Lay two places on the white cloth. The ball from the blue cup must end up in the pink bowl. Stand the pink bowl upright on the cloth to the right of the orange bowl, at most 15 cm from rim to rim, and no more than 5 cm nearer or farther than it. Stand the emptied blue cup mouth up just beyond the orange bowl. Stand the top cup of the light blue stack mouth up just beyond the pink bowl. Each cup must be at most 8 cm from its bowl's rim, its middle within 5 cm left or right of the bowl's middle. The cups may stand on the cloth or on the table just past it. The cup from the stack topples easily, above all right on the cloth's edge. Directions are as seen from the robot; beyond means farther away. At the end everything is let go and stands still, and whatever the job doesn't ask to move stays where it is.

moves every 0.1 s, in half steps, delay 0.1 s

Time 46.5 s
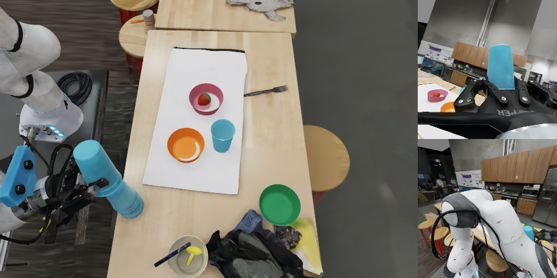C563 R449648309589464526514467407061e377578361

R500502500415534474490
R501502498405538472490
R501502498394542469490
R500502497415534474490
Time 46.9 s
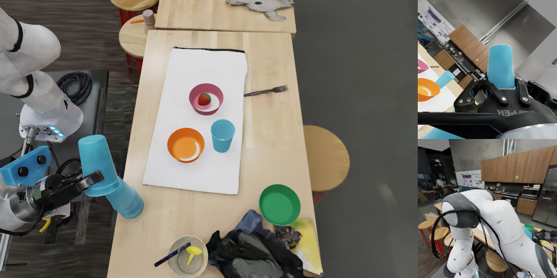C563 R449648309589464527491426433061e377578361

R500502497405538472490
R501502496394542469490
R501502496415536474490
R501502496405540472490
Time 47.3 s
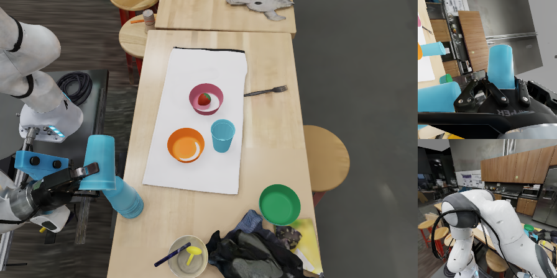C563 R448648309589465527469407480061e377578361

R501502496395544468490
R501502496414536473490
R516486499430518485490
R532470500442506496490
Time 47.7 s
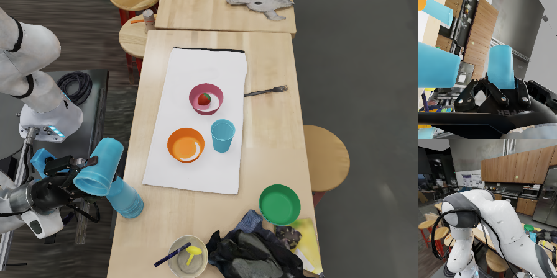C563 R449648309590465527458415530061e377578361

R547458503443498504490
R556452508443494508490
R561456514440492512490
R565462519439492513490
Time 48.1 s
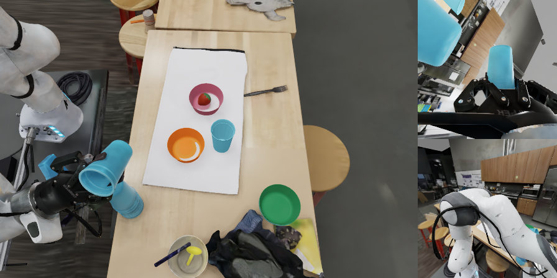C563 R455643309589471535456426551061e377577364

R572476524439492513490
R578486525439492513490
R585500528442494513490
R588510528445494512490
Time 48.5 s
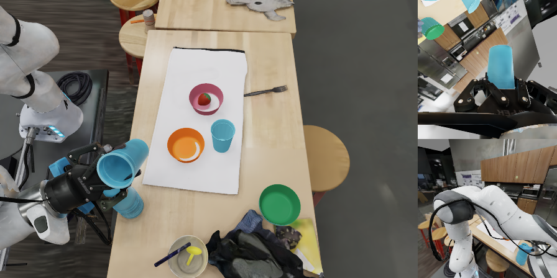C563 R466638312588486545456441568061e375575369

R569514524456496510490
R565522522459496510490
R567530520460496508490
R567534520460498508490
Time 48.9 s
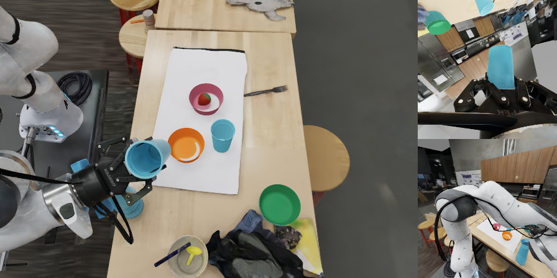C563 R478640316587499550456454577061e376575372

R574540523461496510490
R577546523463496508490
R580550522464496509490
R561542511473498508490
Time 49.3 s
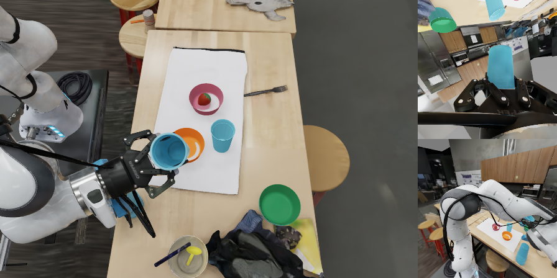C563 R489644321586509551455466583061e379575372

R563548508474500506490
R566552507475500504490
R575558509473500503490
R565548505478502504490
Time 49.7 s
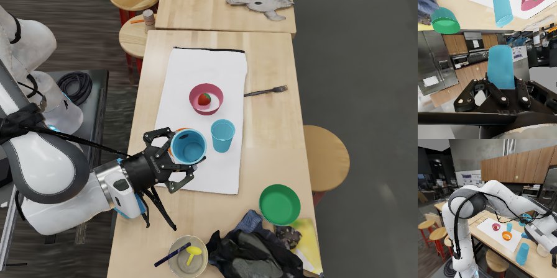C563 R498650324584517551453475585061e383576372

R570550505478502504490
R571552506479502502490
R579558509476502503490
R565550505480502503490
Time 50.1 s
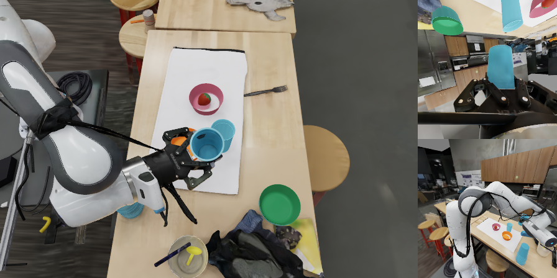C563 R508657328583523551453482586061e388577371

R567554506482502502490
R570556505482502502490
R577562505479502502490
R564554503483502503490
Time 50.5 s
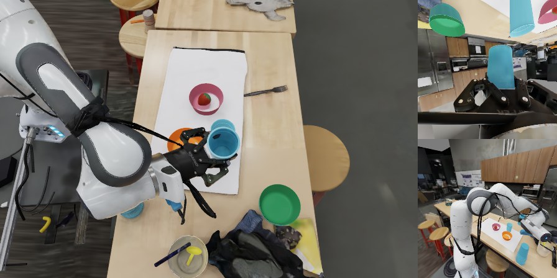C563 R517664331582527550452487587061e394579370

R567556506483502503490
R570558505483502503490
R576564507482502502490
R564554503484502501490
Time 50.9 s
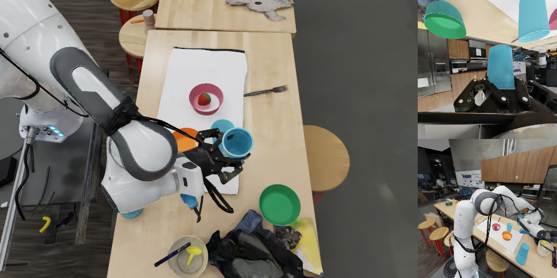C563 R526671335581531549451491587061e401582369

R559564503484502501490
R557572499484502501490
R554574496484504501490
R543588494487504501490
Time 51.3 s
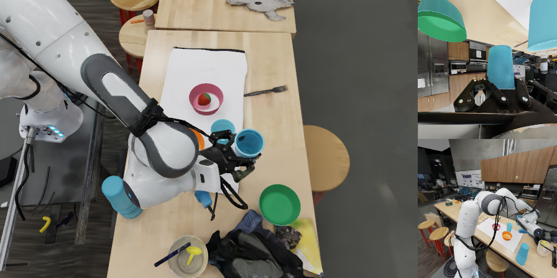C563 R534679338581534548450495587061e409586367

R530596492490504500490
R521592488493504500490
R513586485493504500490
R513574485493502500490
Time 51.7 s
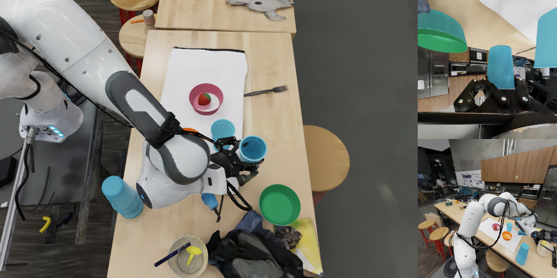C563 R537692339581535547450497587061e415592365

R512560486494502498490
R511548488494502498490
R508540489
R507532490
